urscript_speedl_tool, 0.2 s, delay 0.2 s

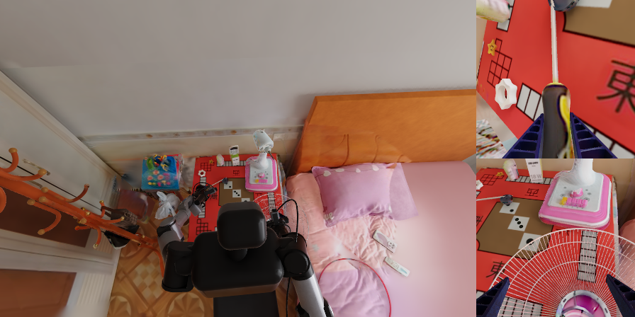R 166 1283 360, -22 57 79, 97 3 24, 103. L -261 1463 606, 18 71 68, 36 60 -71, 29. Camera 1511, -2 86 51, 100 2 0

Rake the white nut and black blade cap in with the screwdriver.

speedl(in_tool([0.000, 0.000, 0.000, 0.00, 0.00, 0.00]), a=5) # right
rq_move(0) # right
speedl(in_tool([0.042, 0.057, -0.009, -0.20, 0.28, 0.15]), a=5) # left
rq_move(255) # left
